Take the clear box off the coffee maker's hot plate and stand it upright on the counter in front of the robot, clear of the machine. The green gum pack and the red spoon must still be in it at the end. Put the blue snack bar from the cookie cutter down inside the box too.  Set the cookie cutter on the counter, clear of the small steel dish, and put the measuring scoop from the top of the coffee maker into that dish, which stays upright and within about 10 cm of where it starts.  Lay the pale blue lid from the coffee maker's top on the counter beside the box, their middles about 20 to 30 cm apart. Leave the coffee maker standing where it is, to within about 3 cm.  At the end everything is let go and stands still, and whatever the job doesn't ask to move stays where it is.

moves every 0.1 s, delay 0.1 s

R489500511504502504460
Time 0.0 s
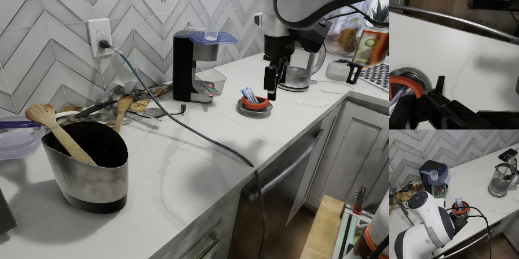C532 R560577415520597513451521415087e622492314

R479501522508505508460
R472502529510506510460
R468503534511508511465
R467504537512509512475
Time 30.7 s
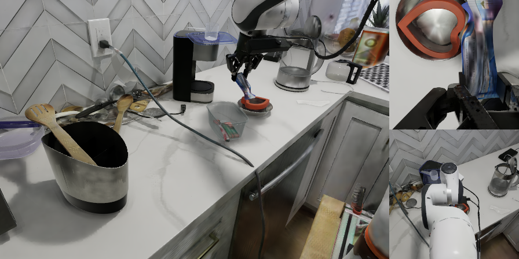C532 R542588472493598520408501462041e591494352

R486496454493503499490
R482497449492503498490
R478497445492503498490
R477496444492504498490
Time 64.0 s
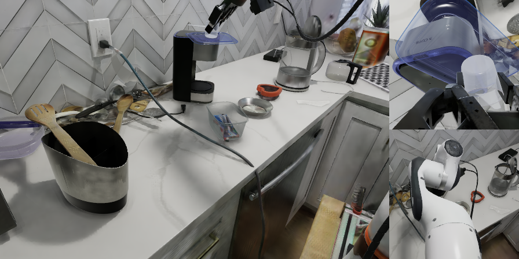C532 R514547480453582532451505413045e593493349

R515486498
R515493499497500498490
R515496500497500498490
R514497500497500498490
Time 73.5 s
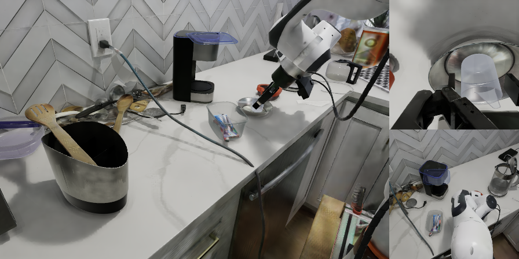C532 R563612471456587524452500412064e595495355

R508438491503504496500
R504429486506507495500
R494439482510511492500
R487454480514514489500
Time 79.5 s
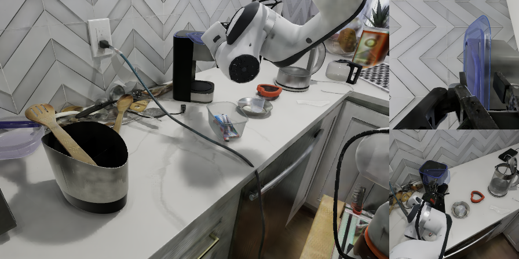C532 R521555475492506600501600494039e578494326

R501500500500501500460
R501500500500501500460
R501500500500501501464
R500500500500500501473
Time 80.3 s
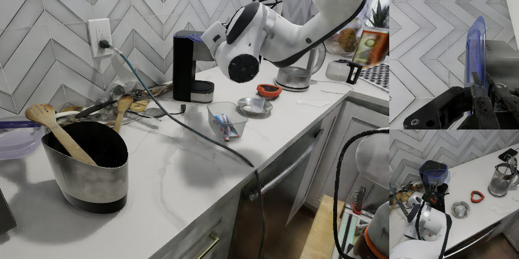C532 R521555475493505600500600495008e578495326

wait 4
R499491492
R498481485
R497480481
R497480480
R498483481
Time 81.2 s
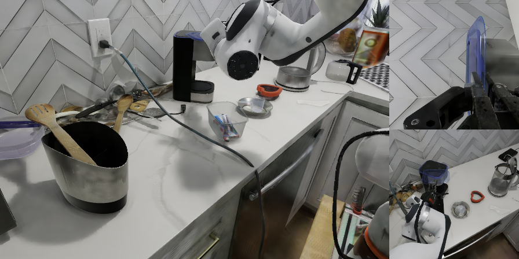C532 R520552473493506600499600494008e577495323

R500488482
R502491484
R502492485
R502493487
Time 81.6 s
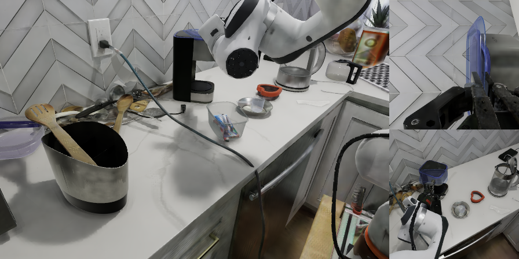C532 R519550470493505600500600495008e575496318

R503494489
R503495492
R503496493
R503497494
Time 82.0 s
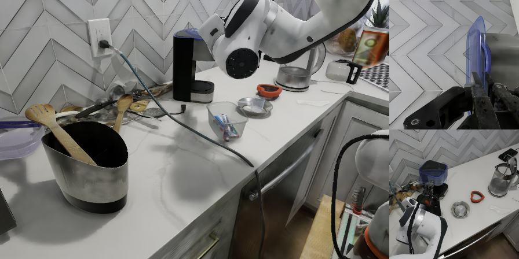C532 R518549468493505600500600495008e574497315

R503497495
R502497495
R501497497
R501499498
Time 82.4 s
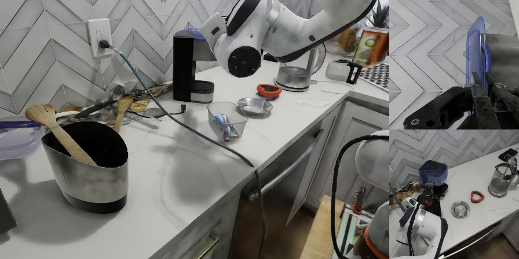C532 R519548467493505600500600495008e575497314

hold
hold
hold
hold
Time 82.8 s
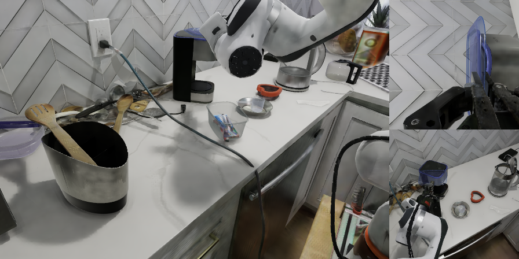C532 R519548466493505600501600495008e574497313

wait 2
R494501487499498500492
R489501473497496499492
R484501460497494498492
R488498465499495497492
R489499462499495497492
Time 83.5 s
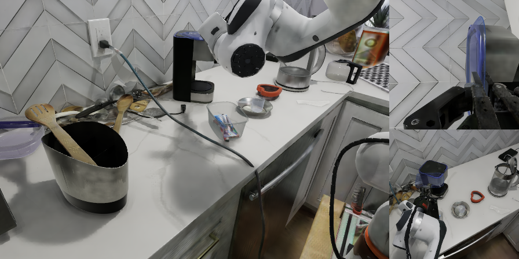C532 R516550462489509599501600491008e575497310

R491502460498495496492
R489506456497494496492
R493504466499496496492
R493507466498495496492
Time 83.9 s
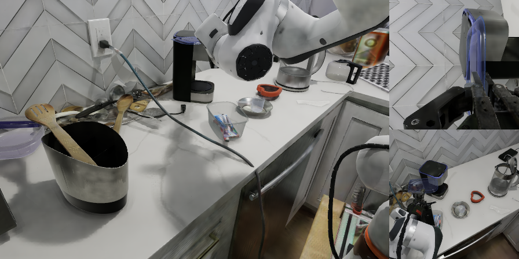C532 R511551449482513598505599488008e577500300

R493512465497494495492
R491516461496493495492
R493512470497495496492
R493515469497494496492
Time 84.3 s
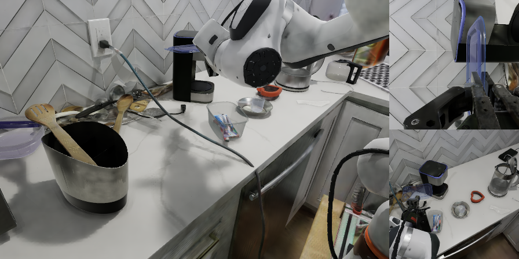C532 R507554438476518595509598484008e580502293

R493519468497493495492
R491524464496491495492
R494519473497493495492
R493520472497492495492
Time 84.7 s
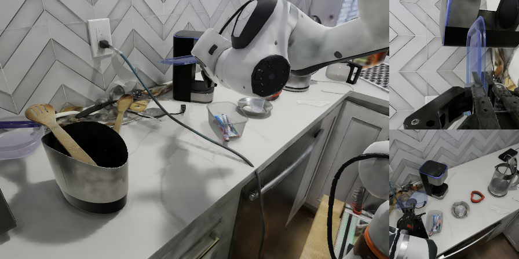C532 R504560428470523593513597481008e583503289

R492522471496491495492
R490526466496490494492
R492520474497492496492
R491522473496492496492
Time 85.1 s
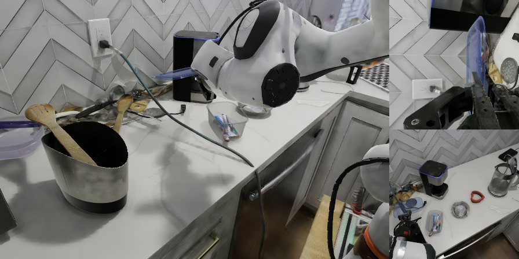C532 R501566419464528589519596478008e587503287

R491524471496491496492
R489528467495490495492
R491523475496492496492
R490525474495492497492
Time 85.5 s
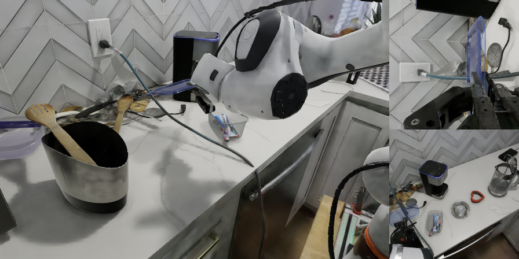C532 R498572410458533585525594476008e591503287

R488527472494491496492
R486531467493490496492
R488525474494492497492
R488527474495492497492
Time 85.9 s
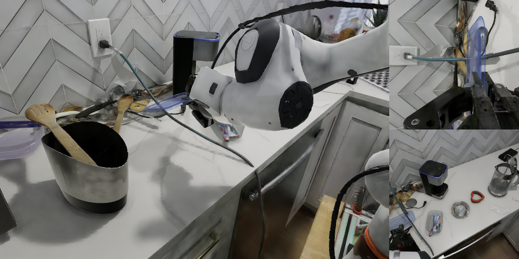C532 R495579401453539579531591474008e594501288

R488530473494491496492
R487534469494490496492
R487540471494491497492
R488541476495492498492
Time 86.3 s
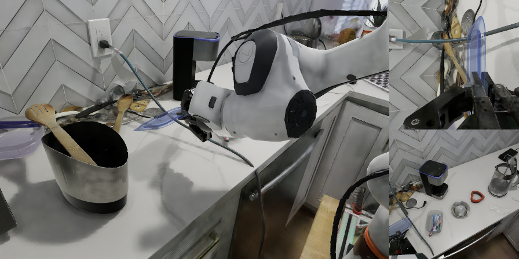C532 R493586393449545573537589472008e596499291

R489539483497494498492
R490532489498496499492
R491528494499497500492
R492523497
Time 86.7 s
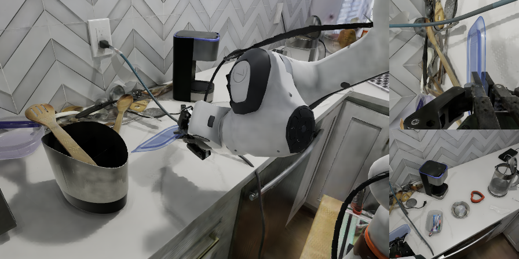C532 R491596388447550569541586470008e595496297

R493520498
R493518498501498502492
R493515497501498502492
R492514497501498502492
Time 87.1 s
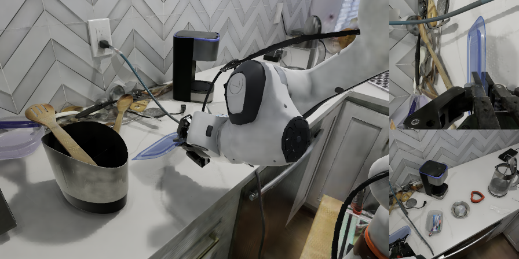C532 R491601387447550568542585469008e594495302

R492512497501498502492
R493512498502498502492
R493510498502498502492
R494507499501498503492
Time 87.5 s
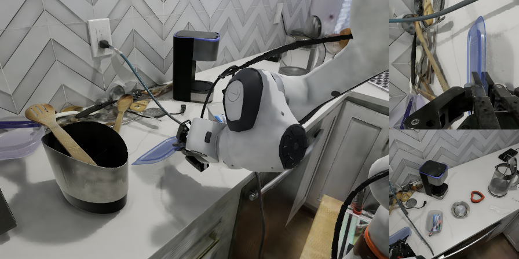C532 R491604387447551568542585469008e592494305

R494504499501498503492
R494503499501498503492
R494502498
R494502498
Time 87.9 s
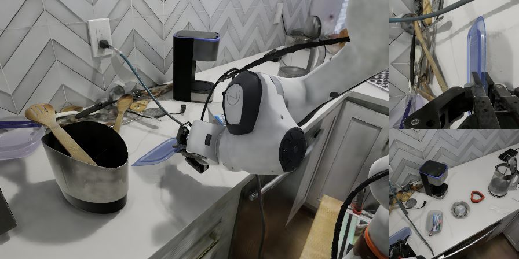C532 R491605387446550568542586470008e592494307

R494502498
R496501498
R497501499
hold
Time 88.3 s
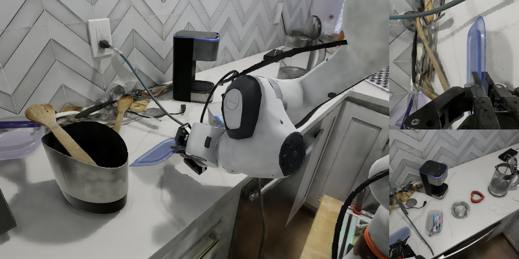C532 R490606387445549568540587471008e592493308

hold
hold
hold
R502506498496500494516
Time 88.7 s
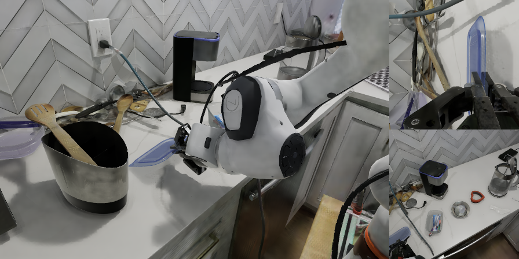C532 R489606387444548568540587471008e591493309

R505512496493500488516
R509518494492500488516
R510517496494501491507
R514512494496501494500
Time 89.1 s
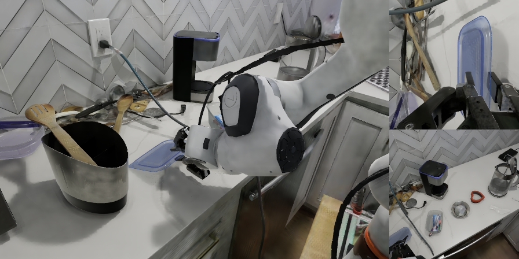C532 R491609385447555565546583468024e591493309

R519508491498501496500
R525502488499501497500
R529496485
R528473486
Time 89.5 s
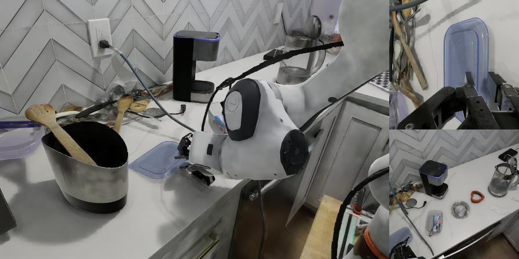C532 R494614382449559563549580466024e591493308

R526451488
R519451494
R514460497504501501500
R510475498504501501500
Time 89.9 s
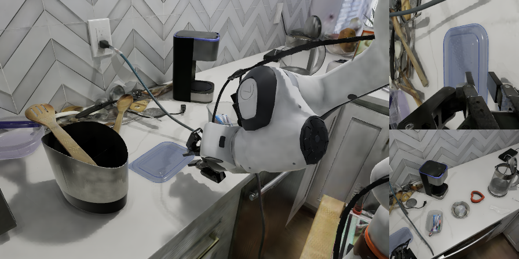C532 R499606379450560562550579464024e597496298

R509487499
R507493499
R506495499
R504496499
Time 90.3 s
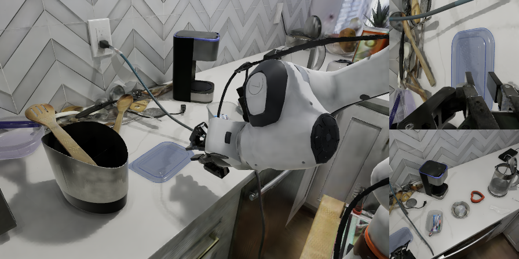C532 R501603379450558564549580466024e600499291

R503496500
R501497499
hold
hold
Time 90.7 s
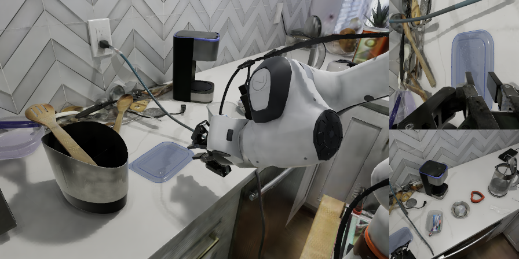C532 R502602378450558564549580465024e601500289

hold
hold
hold
hold
R499477500499500500540
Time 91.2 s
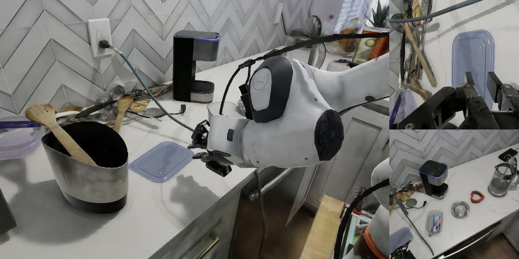C532 R502601378450558564549580466024e601500288

R499453500499500500540
R499453503501500500540
R501462508504500500540
R503480507505501500540
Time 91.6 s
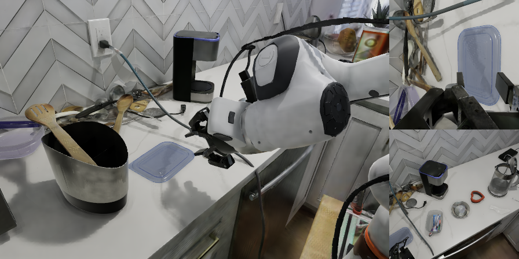C532 R501593377449561561549579463050e601505281

R502493504503501499533
R502500505501502499524
R502502506501502499515
R502502506500502499505
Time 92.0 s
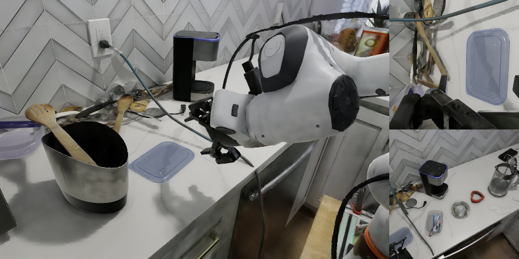C532 R502589377449558563549580466085e600509276

R500501503
hold
R497498499
R497497499
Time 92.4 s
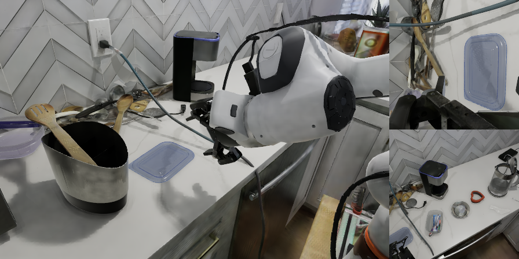C532 R502590379451559564549579465087e598510275

R498498499
hold
hold
hold
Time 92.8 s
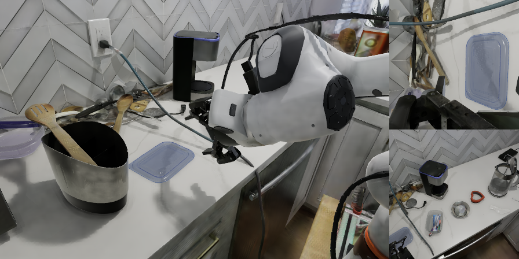C532 R502590379450559564549580465087e598510275

hold
hold
hold
hold
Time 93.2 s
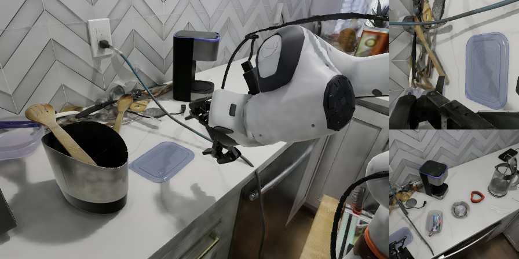C532 R502590379450559564549580465087e598510275

hold
hold
hold
hold
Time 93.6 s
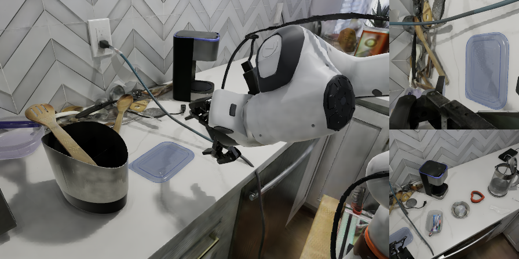C532 R502590379450559564549580465087e598510275

hold
hold
hold
hold
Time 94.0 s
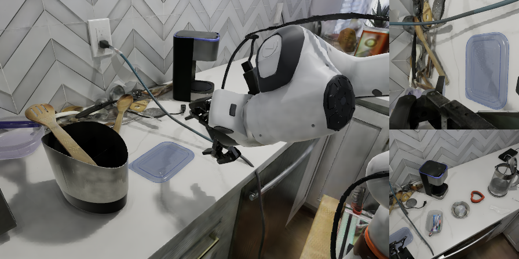C532 R502590379450559564549580465087e598510275

done
